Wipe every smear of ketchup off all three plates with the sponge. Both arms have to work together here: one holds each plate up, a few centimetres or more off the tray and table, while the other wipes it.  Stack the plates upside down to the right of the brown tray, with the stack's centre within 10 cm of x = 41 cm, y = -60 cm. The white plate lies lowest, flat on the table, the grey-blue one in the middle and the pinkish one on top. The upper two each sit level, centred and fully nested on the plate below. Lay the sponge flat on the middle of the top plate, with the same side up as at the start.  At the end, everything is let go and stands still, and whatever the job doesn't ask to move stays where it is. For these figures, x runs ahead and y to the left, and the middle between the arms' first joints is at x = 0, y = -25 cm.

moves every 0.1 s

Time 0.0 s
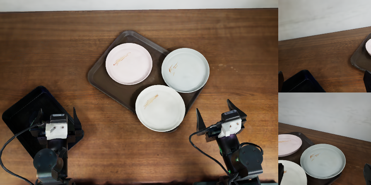C569 R558682310476507597596490525094 L439687304485515598597522512094

R496503500490499507493 L496503500494495494500
R492506499480499514493 L492507499488489488500
R488501498476499520489 L489503498485484483500
R487487499478501525492 L485487499490480481500
R487487499477504526489 L482482500492478481500
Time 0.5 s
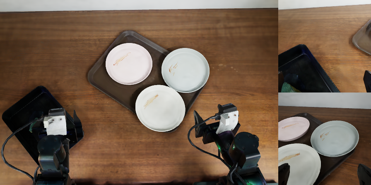C569 R555691309473536589596512525078 L437696303477543587597511520094

R486490499475505526492 L482485501492477480500
R484490499475507526489 L484486502491478480494
R484491500474509525492 L485486503492478480494
R484493500474511524489 L485486504492478480500
R484494500474513522492 L486487505492478481500
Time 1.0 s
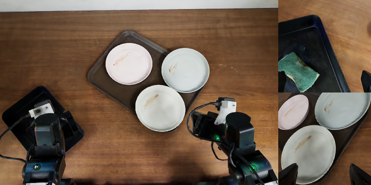C569 R550696306469564570591542501059 L432699301470570564589498545088

R483495500474514521489 L487488507492479480500
R483496501474516519492 L489489508492480480500
R483498501474518517488 L490490508492480480500
R483499500474519515492 L492490509492481480500
R483501501473521513489 L491490511492480481495
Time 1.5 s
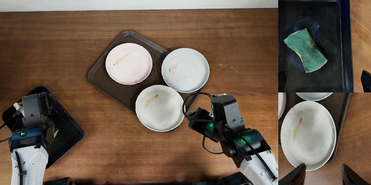C569 R546702302470585543580546463041 L428702299476591535572493569087

R483503501473522512492 L491492511492481481495
R483504501474523510489 L491494511491481481500
R483505500474524508492 L491495511491481481500
R486499503484518506500 L491495512491481482500
R489494506493511505500 L490496512490481482500
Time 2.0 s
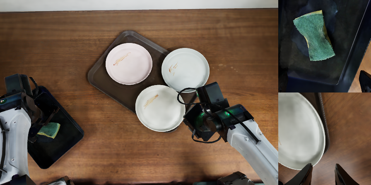C569 R542708299473595517565531430027 L424704299495600507550497587084

R492489507500506504500 L490496512490481483500
R493489507501503504500 L489498512490481483500
R494490507502502503500 L492496512495487489500
R494490507502501503500 L495494513501492495500
R495492506 L498491511504496499500
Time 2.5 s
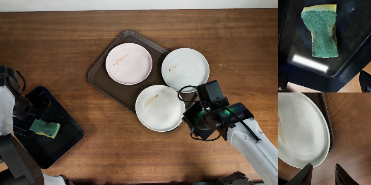C569 R541706301471594517561532428027 L421706300512599492534504594084

R497495503 L497491510504497500500
R499498501 L496491509504498500500
L496491509504498500500
L496494507503498501500
L498496504
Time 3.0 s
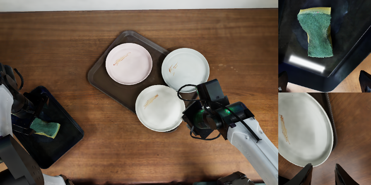C569 R540706301470594518561533428027 L421704302512599495532501595084

L499498502
L499499501
hold
hold
R499515499 L497515498500498500492
R498530497 L494531496500495500492
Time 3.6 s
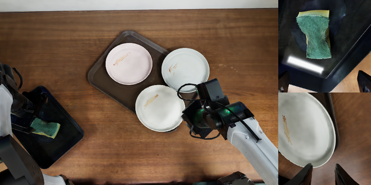C569 R539706303469593521560536429027 L419705303510599498531498595078

R498543493 L495544491498494499492
R501550485494501498500 L500551483494493497495
R500542489495501498500 L503546484494495497500
R498534492496501498500 L504539485495497497500
R497527495497501498500 L505532487496499497500
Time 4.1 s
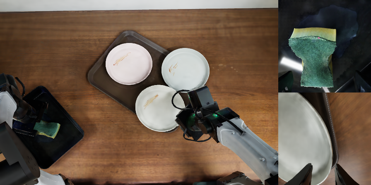C569 R536720303468593519561536429027 L417719302510599499524498597072

R498525495497502498500 L506529488496499497500
R500522495497502498494 L507526489496500498500
R502520494497502497494 L507523488496500498500
R504514492497501497500 L508516488496500498500
R507510491498501497500 L507510488496500498500
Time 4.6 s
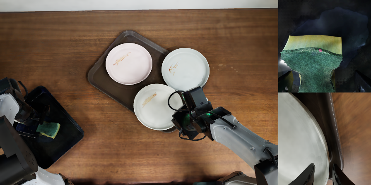C569 R534724304468593518561535429022 L417725302511599499523498597072

R507508492498502498500 L507508489496500498500
R507508492498502498500 L507508490497501498500
R507508492498502498500 L506508490497501498500
R507508492498501497500 L506508489496501498500
R507508492498501498500 L507508490496501498500
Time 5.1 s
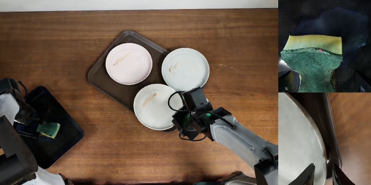C569 R535724303468593517561534428022 L417725302511599499523498597072

R506506494 L506508490497500498500
R505504496 L506508490497500498500
R503501499 L504506493
L502503497
R500498501
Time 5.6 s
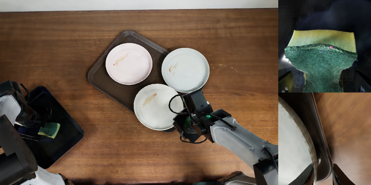C569 R536726301470594516561532428022 L418726299513599496523501597072

R500498501
R500498501
hold
hold
hold
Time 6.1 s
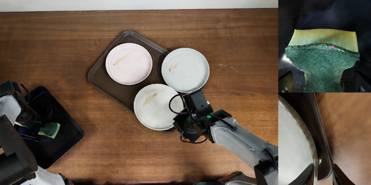C569 R536726302470594517561532428022 L418726299513599496523501597072

hold
R497500503500500500487 L500500501500500500460
R494500505500500500487 L499500501500500500460
R495500505500500500486 L499500501500500500460
R496500505500500500492 L499500501500501500461
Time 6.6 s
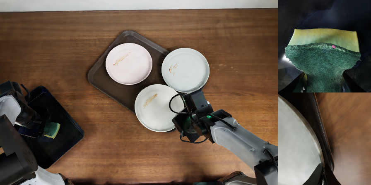C569 R536726302470594517561533427003 L418727299513599496523501597039

R496501505 L499499501500500501462
R496501505 L499499501500500500462
R496501505
R495485501 L499481501
R494470497 L499463501
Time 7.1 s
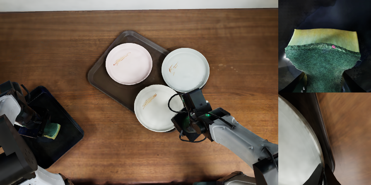C569 R535725301471595514562529427003 L419725297515599492523504597039

R493458499503499500498 L503448508503501502490
R491451507507498501498 L503440518508501506490
R492455513509495499498 L517442525509502507490
R495463514510492496498 L533448527507502507490
R497471518512487492498 L547453529506502507490
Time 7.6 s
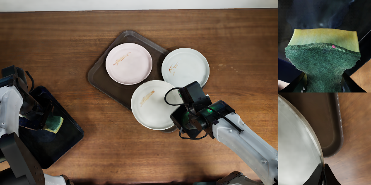C569 R533711302475595516566529431003 L428707302513599492529504596039

R499475520513482490498 L553455530506500507490
R501478522514479488498 L556455531507499508490
R502482521513478486498 L557455530507498508490
R502484520512478484498 L557455530507498508490
R502484521513477484498 L556458529506497508490
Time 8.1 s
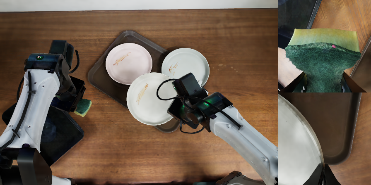C569 R533705309484595525584527453003 L455691312506600496537502593039

R502487516510483489498 L558466526505497505490
R503491509506489493498 L560471523505497503490
R501494505503494496498 L563477517507498498490
R500495504502496498498 L567482512509499494490
R499495503501497499498 L571488504509499489490
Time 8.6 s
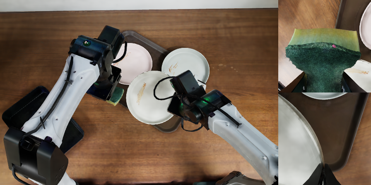C569 R534703312488595529590522463003 L481684319506600502541496591039

R499495503501497499498 L576491502510500485490
R499495502 L579493498508500483490
R500497501 L579495495507501482490
L552498494503500488490
L524500493499498494490
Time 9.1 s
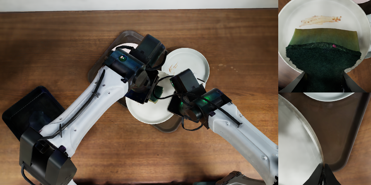C569 R534702313488595530591522466003 L509682319526595514542476588039

L506501495497497498490
L503501497
L502501498
L502500498
L502500498
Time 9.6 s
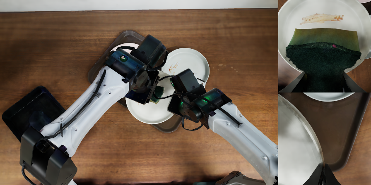C569 R534702313488595530591522466003 L510682319527595513539477589039

L502500498
L502500498
L501500498
hold
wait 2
L503514503502502500508
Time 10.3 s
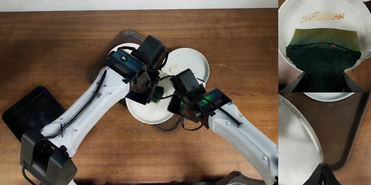C569 R534702313488595530591522466003 L510682319527595513539476589038

L506529507503504501500
L505535506502505502500
L503537505501505503500
L503537506502504502500
L501531505502503502500
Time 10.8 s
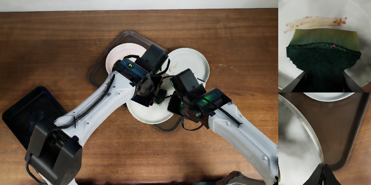C569 R534702313488595530591522466003 L514696322529595515541474587039

L497526501501501502500
L496521501
L496519502501499501500
L492517490501494499500
L488516476502488497500
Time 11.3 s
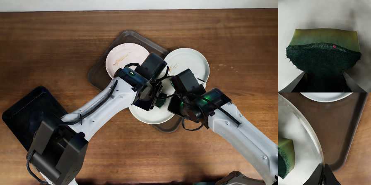C569 R535703312491595529592519465003 L514704321532593517540471587039

R497499501 L487511476500488500500
R495497503502500503498 L490505483499491502500
R496497503502501503498 L500499506499501504500
R497497502502501503498 L506494519499509506500
R497497501 L514490532499515508500
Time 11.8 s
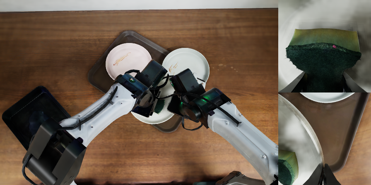C569 R535702313491595530592520465003 L513705318526595514538477589039

R499499499 L519488540502518508500
R496499496499499503498 L513490534504514504500
R493500494498497503498 L505493526505509501500
R492500493498496503498 L491501506505499498500
R494500494498496502498 L482507493505490495500
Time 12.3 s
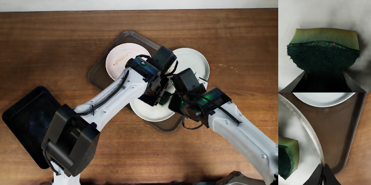C569 R536702314491595531590521463003 L517704324526596512550476584039

R495499495499496502498 L479509481504485493500
R496499497500497501498 L477509474502483494500
R501497501 L486506483500488496500
R504496504502503499498 L492505492498493499500
R507497506503504498498 L501503505495502503500
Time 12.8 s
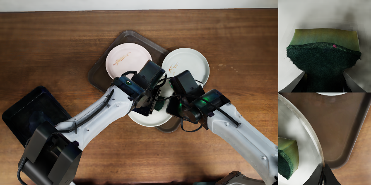C569 R533703311487595528592522468003 L513704319531593521536468588039

R507498506502504498498 L506500514493508506500
R506498506502504498498 L507499520493510505500
R504500504501503498498 L507499521495511503500
R501500502 L500500513498506500500
L494502507501501498500
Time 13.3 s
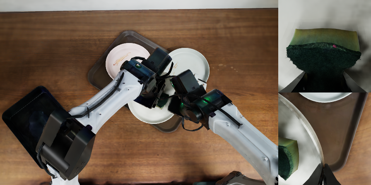C569 R535702313490595530591521464003 L516703322528596508545479587039

R498500501 L490504500505497495500
R498500500 L487506494509494493500
R496500499 L486503494505495496500
R496500499 L487501496500497500500
R498500501 L491500500497499503500
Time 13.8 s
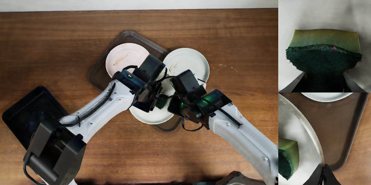C569 R535702312489595530591521465003 L515704321535592516542469585039

L492497502496499505500
L492487502497499504500
R502500502 L493479504
R503503501 L492467503501498502500
R504505499 L492455504502497501500
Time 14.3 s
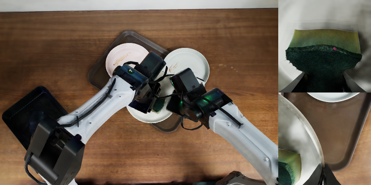C569 R533701313486594531591524466003 L512700316528596507544481588039

R505506498 L494442506504496500500
R505507498 L496433508506495499500
R505506498 L497446510508496498500
R505506498 L498463512509496497500
R505506497 L497477509507497498500
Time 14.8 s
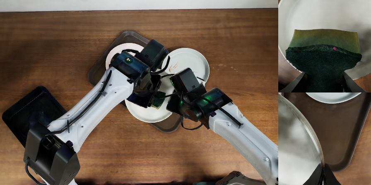C569 R533701313487594531591524466003 L511687317527596507541482589039

R504506497 L496480507506498499500
R503506497 L496480507506498499500
R503506497 L497480508506498498500
R502505497 L497482507506499498500
R502504497 L497487504504499499500
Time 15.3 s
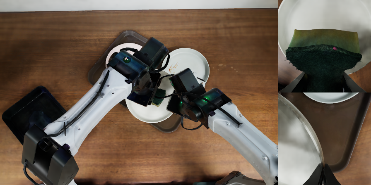C569 R534701313488594531591522466003 L511683318527596511540478589039

R502503498 L498493502
R501502498 L499499501
hold
hold
hold
R510497500502498501498 L483501498
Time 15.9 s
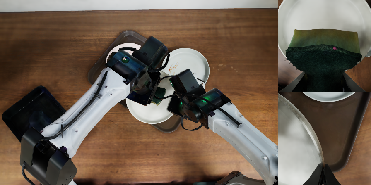C569 R534702313489595530591522465003 L510682318527595513540477589039

R520494500504496501498 L467501496
R520484514510490501498 L454502492
R514472529516484502498 L452505487498503500500
R507465544521477500498 L454509485497505500500
R505460552525473498498 L456512485497506500500
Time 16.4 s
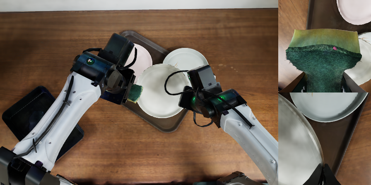C569 R543700321487591540594524477003 L491679318526595517535474590039

R505453558529470495498 L457512485497506500500
R507451559530470491498 L458511484496506500500
R511455555529471487498 L474510487496507500500
R514459551529472484498 L491510490497507499500
R518461547529474481498 L502511491497507498500
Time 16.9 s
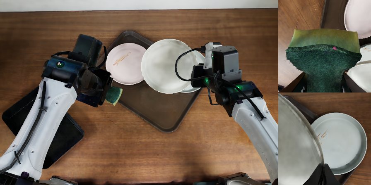C569 R550686343482573566598514512003 L477679316526595517536474590038

R520462544529475479498 L504512491496505498500
R523465539528477477498 L503511492496504499500
R525468535528479475498 L503511492496503499500
R526474529526481473498 L502508494497502499500
R527483523524483471498 L502505497
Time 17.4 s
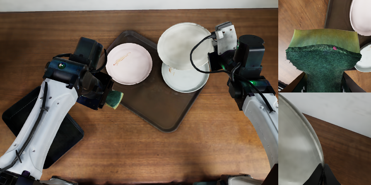C569 R563674360484547587593477530003 L478681314527595513539477589038

R529493517521485469498 L502503499
R530497514520487468498
R530498511520489467498
R529499509519490466498
R529502505517492465498
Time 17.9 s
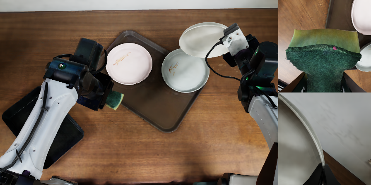C569 R578671367490524596572435524003 L478682314528595512539477589038

R529503503517494465498
R529505499516496464498
R529507497515497464498
R529509495514499463498
R528509493513500463498
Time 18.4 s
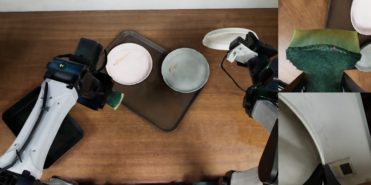C569 R592671366497502600537407503003 L478682314528595513539477589038

R524512493511501466498
R520514493510501469498
R513519495506500476498
R508524496503500482498
R503516497502499488498
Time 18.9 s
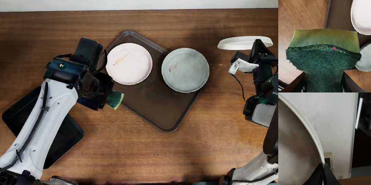C569 R599678364499492600508401492003 L478682314528595513539477589038

R501507498501499492498
R501499499501499495498
R501495499502499496498
R501495499502499496498
R501495499502499497498
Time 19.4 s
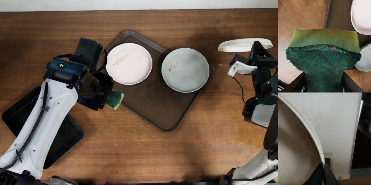C569 R599679364499492600504400492003 L478682314528595513539477589038

R501496499501499497498
R500498500
R500498500
R500497501
R500498501
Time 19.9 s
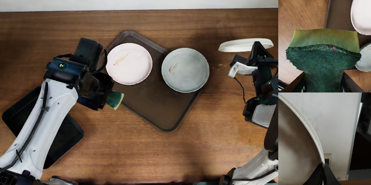C569 R599679364497492600502400492003 L478682314528595513539477589038

R500498501
R500498501
R501498501
R501498501
R500498501
R501498501
R500506503
R498514506
R498522507
R498526506
R499518504
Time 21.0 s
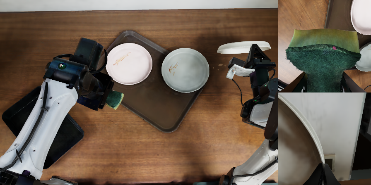C569 R599685364497491600502400491003 L478682314528595513539477589038

R499513504
R499507503499500500514
R499504503499500500505
R499502503
R498503502
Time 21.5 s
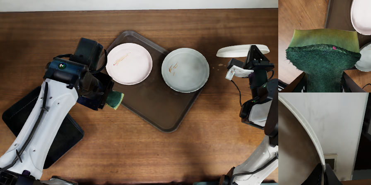C569 R599687365497491600502400491005 L478682314528595513539477589038

R499503502
R499503502
R499503502
R498502501500500501508
R499501500500500501508
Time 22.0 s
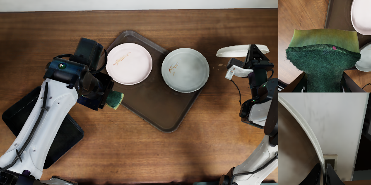C569 R599687365497491600502400491010 L478682314528595512539477589038

R500505491498500501514
R501509482495501500510
R500514473492500500512
R499513468492500500508
R501510467492500499510
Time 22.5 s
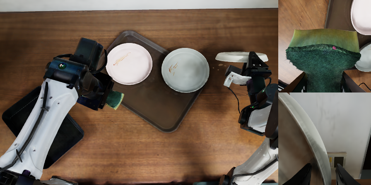C569 R599694359499501600503400501031 L478682314528595512539477589038

R501514468491499498507
R500520469487498498509
R499523470484498498506
R497523472484497497507
R497523475485497496500
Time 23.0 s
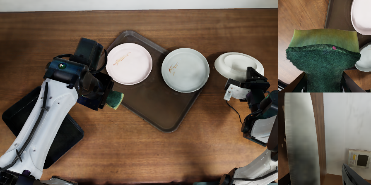C569 R599707349499526597505404526045 L478682314528595512539477589038

R498530476484497496506
R498534476483497496500
R499525479484498497500
R500515482485498497500
R503500486489499496505
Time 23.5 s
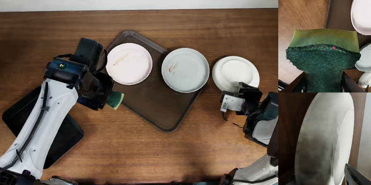C569 R597723340495555584505417555051 L478682314528595512539477589038

R506490491493499494505
R508486492496500494500
R507487490496500495500
R507487493499500496500
R507486499503500497500
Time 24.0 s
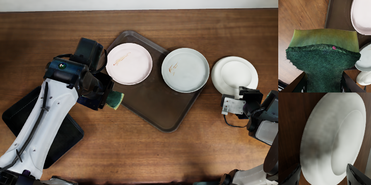C569 R597723335496564577501423564054 L478682314528595512539477589038

R506488501504500498500
R504491500503500499500
R504491500
R504491501
R502492501
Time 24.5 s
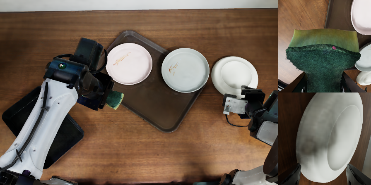C569 R599722336498563578501422563054 L478682314528595512539477589038

R499494501
R499497500
hold
hold
hold
